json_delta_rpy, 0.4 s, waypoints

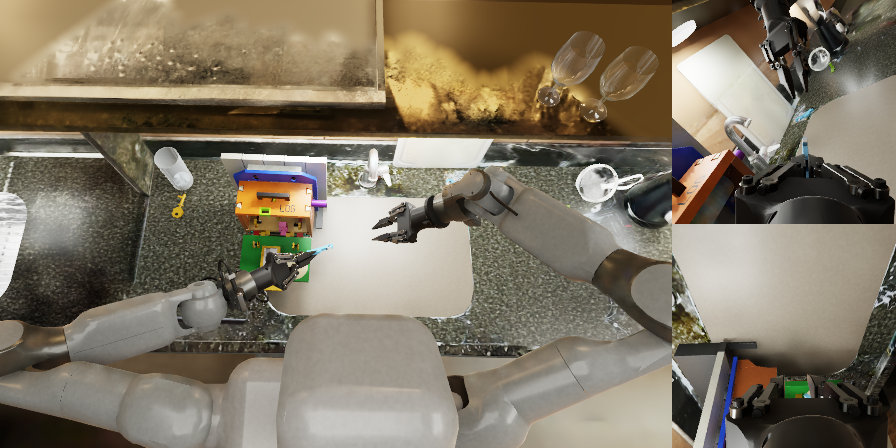R 390 -109 191, -1 65 -76, -100 1 3, 28. L 346 35 167, 51 -80 -31, -77 -27 -57, 6. Camera 50 -5 1217, 33 -1 -94, 1 -100 1

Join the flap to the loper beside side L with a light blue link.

{"right": {"position": {"x": 0.2, "y": 0.2, "z": 0.2}, "grip": 0.32}, "left": {"position": {"x": 33.6, "y": 94.3, "z": 12.0}, "rotation": {"roll": -2.0, "pitch": 20.6, "yaw": 18.0}, "grip": 0.00}}
